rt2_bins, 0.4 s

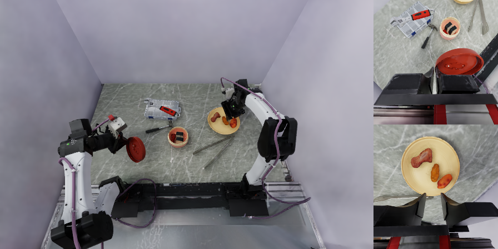R 380 -269 105, 32 12 -94, 41 -91 2, 42. L 197 260 189, 54 -61 -58, -74 -67 1, 4. Camera -122 8 857, 52 -3 -85, -2 -100 2

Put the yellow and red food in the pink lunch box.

0 128 128 127 128 129 128 131 128 128 128 128 128 128 255
